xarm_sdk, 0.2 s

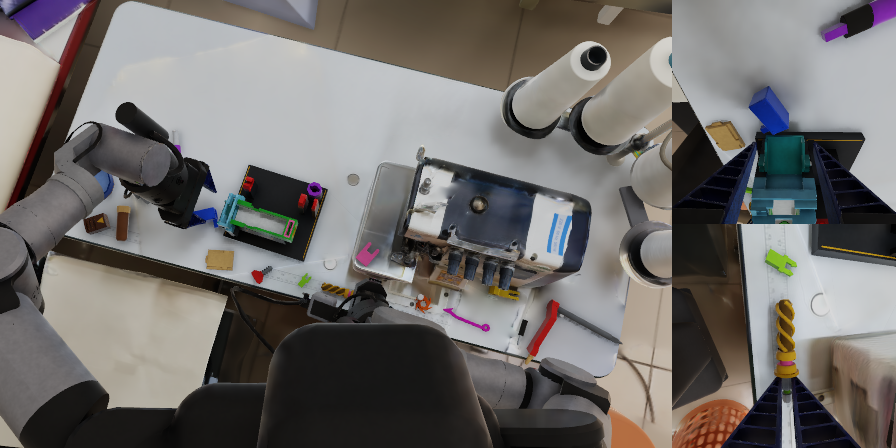R 208 -45 28, 32 16 -93, 92 -27 27, 11. L 384 249 65, -5 -19 -98, 95 -31 1, 59. Camera 145 -1 1159, 18 0 -98, 0 -100 0
right.set_servo_cartesian([208.1, -44.7, 27.6, 163.7, -13.7, 77.8])
right.set_gripper_position(94)
left.set_servo_cartesian([384.1, 249.1, 65.5, 179.4, 11.3, 72.1])
left.set_gripper_position(486)

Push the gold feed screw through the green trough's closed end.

right.set_servo_cartesian([210.4, -41.1, 35.7, 164.2, -13.7, 77.7])
right.set_gripper_position(0)
left.set_servo_cartesian([387.3, 264.4, 64.7, 179.6, 11.2, 72.5])
left.set_gripper_position(495)
